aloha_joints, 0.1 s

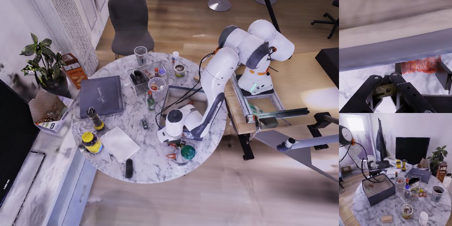R joints 36 49 -5 -100 7 151 -33, 550 336 12, 0 0 -100, -86 50 0, 53. Camera 639 800 1136, -7 -53 -85, -99 13 0
[0.627, 0.862, -0.082, -1.752, 0.120, 2.644, -0.584, 0.60]

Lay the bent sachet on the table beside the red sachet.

[0.629, 0.863, -0.086, -1.746, 0.116, 2.643, -0.574, 0.16]
